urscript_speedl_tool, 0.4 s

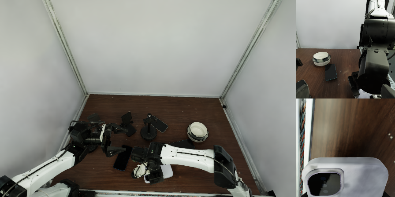R 43 806 238, 3 100 -1, -25 2 97, 75. L -97 609 320, 100 1 -1, -1 -2 -100, 88. Camera 876, 1 72 69, 100 -2 0

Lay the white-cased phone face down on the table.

speedl(in_tool([0.005, 0.003, 0.086, 0.00, 0.01, 0.00]), a=5) # right
rq_move(91) # right
speedl(in_tool([-0.004, -0.003, -0.002, 0.05, -0.05, -0.03]), a=5) # left
rq_move(1) # left
